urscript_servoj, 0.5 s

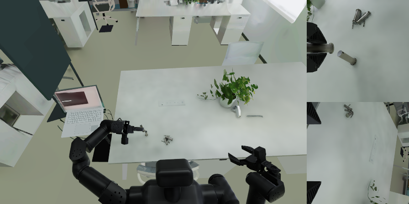R joints 26 -21 -75 -153 0 74 95, 272 -449 272, 75 31 -59, 39 -92 0, 108. L joints -97 59 -102 -92 -63 -43 -1, 532 171 139, 36 -62 -70, 45 77 -45, 19. Camera -95 66 1234, 64 0 -77, -4 -100 -3
servoj([0.4459, -0.3739, -1.3087, -2.6776, -0.0026, 1.2920, 1.6554]) # right
rq_move(0) # right
servoj([-1.6941, 1.0359, -1.7768, -1.6049, -1.1054, -0.7591, -0.0128]) # left
rq_move(209) # left

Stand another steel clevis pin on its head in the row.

servoj([-1.6647, 1.0803, -1.8728, -1.6830, -1.7824, -0.5449, 0.3647]) # left
rq_move(255) # left
